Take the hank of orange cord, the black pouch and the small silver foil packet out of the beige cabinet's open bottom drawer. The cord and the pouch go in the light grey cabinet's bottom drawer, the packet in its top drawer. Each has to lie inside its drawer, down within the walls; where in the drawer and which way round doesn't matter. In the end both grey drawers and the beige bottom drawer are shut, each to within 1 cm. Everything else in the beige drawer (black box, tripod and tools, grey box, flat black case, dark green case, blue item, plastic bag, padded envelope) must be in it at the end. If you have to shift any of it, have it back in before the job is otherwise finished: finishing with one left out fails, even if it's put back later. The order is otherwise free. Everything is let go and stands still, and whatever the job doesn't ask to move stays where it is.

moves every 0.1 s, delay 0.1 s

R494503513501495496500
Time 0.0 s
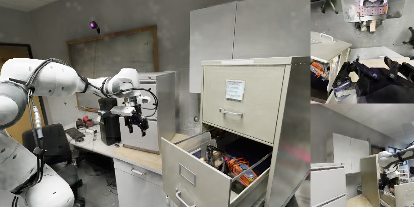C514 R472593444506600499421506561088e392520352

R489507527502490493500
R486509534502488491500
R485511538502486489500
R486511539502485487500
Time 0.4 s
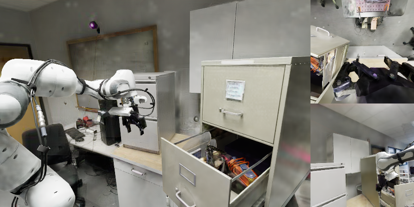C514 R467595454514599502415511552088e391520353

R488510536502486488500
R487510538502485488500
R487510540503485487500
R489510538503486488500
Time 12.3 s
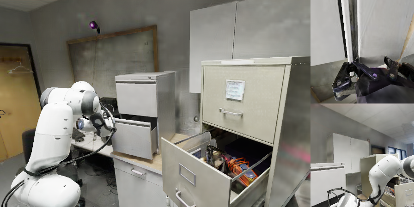C514 R413625553538544581482590460088e411533410

R478554449491501504500
R479554451491501504500
R480554453490501504500
R482554457490500504500
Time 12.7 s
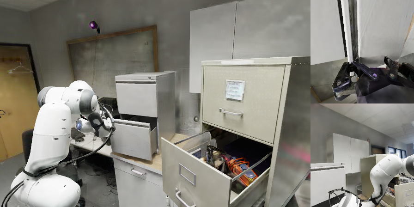C514 R412625550538544581481590460088e410532408

R478554448490500504500
R479554451490500504500
R480554453490500504500
R482554457491500503500
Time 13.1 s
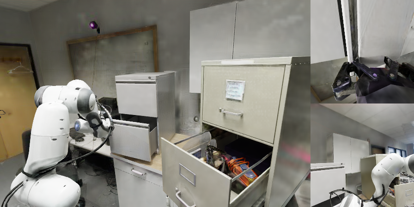C514 R410625547538544581481590460088e409530406

R478554448491501503500
R479554451491501503500
R480554453490500504500
R482554457490500504500
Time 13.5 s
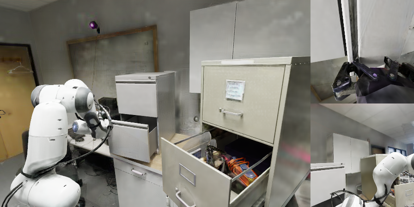C514 R409625544538544581482590461088e408529404

R478554448490500504500
R479554451490500504500
R480555453490500504500
R481555457490500504500
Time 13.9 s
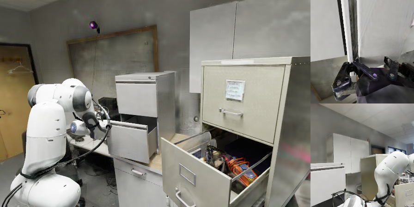C514 R407625541538544582481590460088e406528402

R478555448490500504500
R478555450490500504500
R479555452490500504500
R481555456490500503500
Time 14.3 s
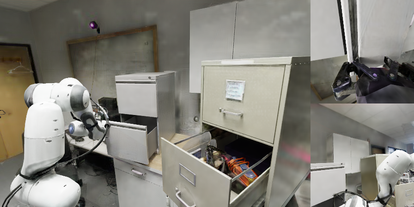C514 R406625538538544582481590461088e405527400

R477555447490500503500
R478555450490500503500
R479555452490500504500
R481555456490500504500
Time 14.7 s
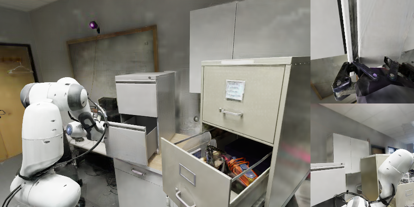C514 R405625535538543582482590461088e404526398

R477555447489500504500
R478555449489500504500
R479555451489500504500
R481555456489501504500
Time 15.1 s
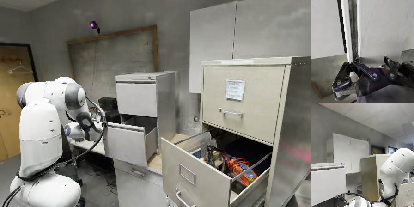C514 R403625532538543582482590461088e403525395

R477555447489501504500
R478555449490501504500
R479555451489501504500
R480555455489500504500
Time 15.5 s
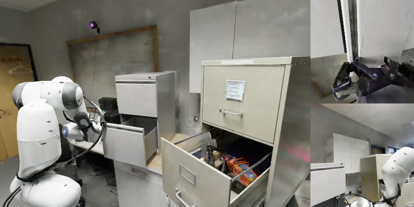C514 R402625529538543582481590461088e402524393

R477555446489500504500
R478555448489500504500
R479555450489501504500
R480555455489501503500
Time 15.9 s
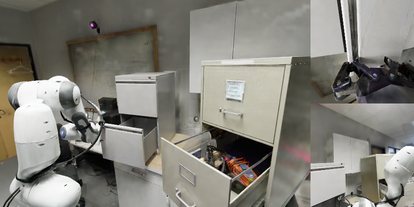C514 R400625526538543582481590461088e401523391

R482555459489501503500
R480555453489500503500
R480555455489500504500
R481555455489500504500
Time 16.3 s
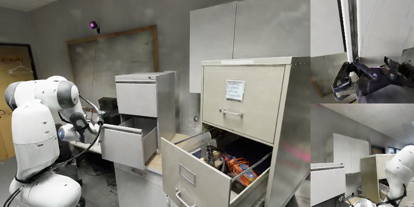C514 R399625525538543582482590461088e400522390

R482555458489500504500
R479555452489500504500
R480555454489500504500
R480555455489501504500
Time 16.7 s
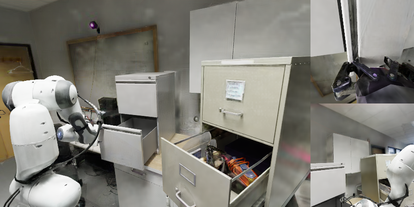C514 R398625522538543582481590462088e399522388

R482555457489501504500
R481555456489501503500
R482555458488500503500
R482555459488500503500
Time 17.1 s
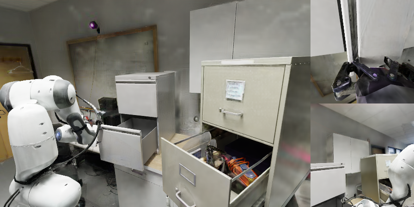C514 R398625521538543582481591462088e399522387

R481555456488500504500
R482555457488500504500
R482555458488500504500
R482554458489500503500
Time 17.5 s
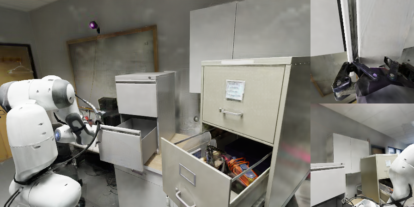C514 R397625520538543582481590462088e398521386

R482552458489500503500
R483544460491500503500
R483535461492500502500
R484525464495500501500
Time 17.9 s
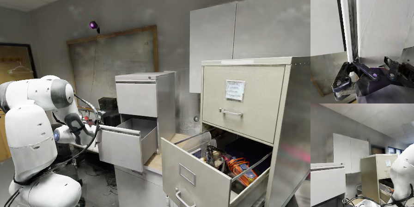C514 R396625518538543582481590462088e397521384

R485514467497500500500
R487506468499500499500
R492499470501501498500
R497494468501502498500
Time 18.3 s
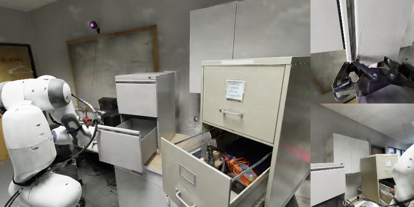C514 R390626515536543583482590460088e396520381

R501488467502503498500
R501482462501504498500
R499477458501504498500
R501466460501503497500
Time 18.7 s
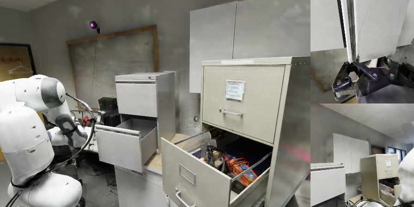C514 R387623510536543583481590461088e393520374

R503457463501503497500
R508467470500503496500
R512480476500503496500
R514495480499503496500
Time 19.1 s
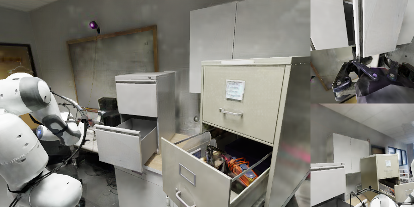C514 R385610505535541584481591463088e390519363

R515504483498503497500
R514507485498503497500
R514507486498503497500
R512505489499503498500
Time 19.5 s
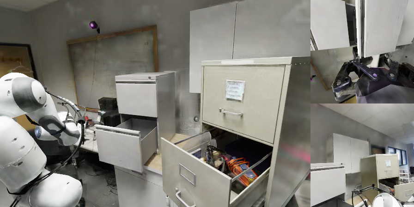C514 R386612503536542583482591462088e389520360

R509501492
R507498496
R504498499
R502499501
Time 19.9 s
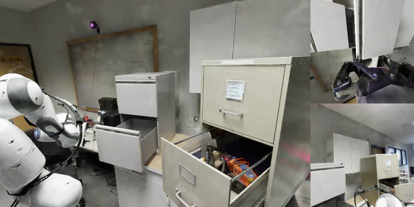C514 R388612500538542582482591462088e388520358

R500500502
R499501502
R499501502
R498501502
R498501502
R499501502
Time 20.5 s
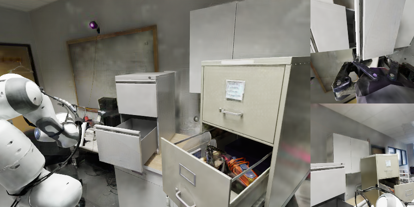C514 R388612500539542582483591462088e388520357

R499501502
R499501502
R499501502
R499501502
R499501502
R499500502
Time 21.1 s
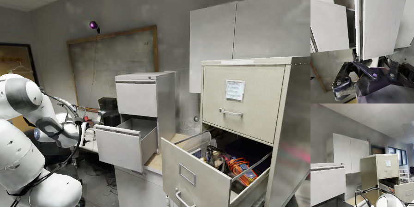C514 R388612500539542582483591462088e388520357

R499500502
R499499502
hold
hold
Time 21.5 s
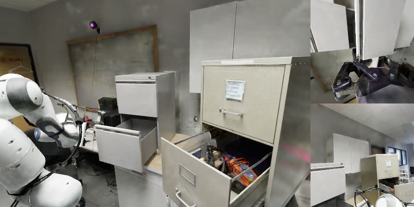C514 R388612501539542582483591462088e388520358

hold
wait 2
R512482494499507505500
R524465488499513510500
R533448483499517512500
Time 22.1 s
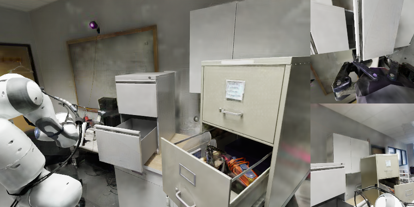C514 R390610500543545578475589463088e388520355

R537438478500517513500
R533442475500514512500
R529450474500512511500
R530461472500512510500
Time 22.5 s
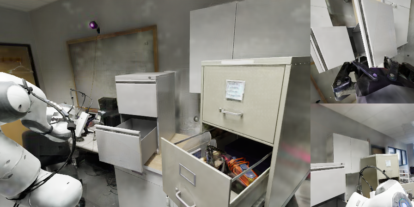C514 R402593496551551569455584470088e388522345

R532470471499512509500
R536478470498512509500
R539483470498512510500
R539486470498512510500
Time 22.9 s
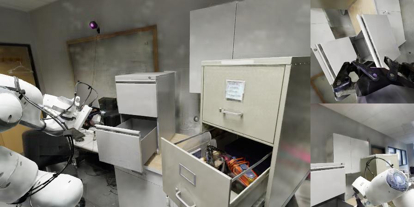C514 R414584489555558560441578479088e390525336

R540491469498512510500
R539494469498511509500
R538496469499510509500
R539497469499510509500
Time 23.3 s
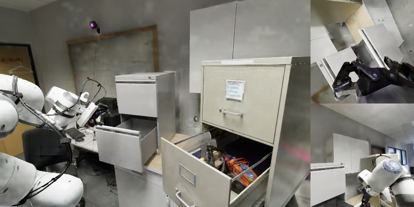C514 R427582482557564551431571488088e391526332

R540498469499510510500
R540498469499510510500
R541498470499510509500
R541497470498511509500
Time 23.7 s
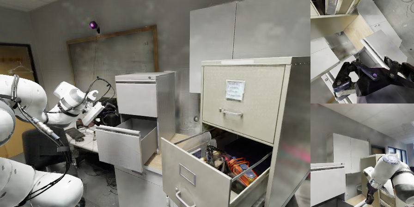C514 R438582475557569544424565496088e392528329

R541497471498511509500
R541495472499510510500
R542494474499510510500
R542493475499510510500
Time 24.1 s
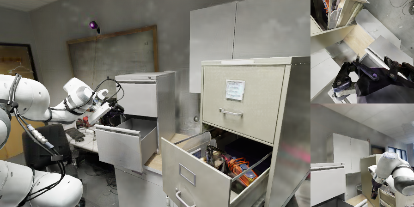C514 R452582466555576535417556508088e392529327

R542493475499511509500
R541494476499511509500
R541494477498510510500
R542495478498510510500
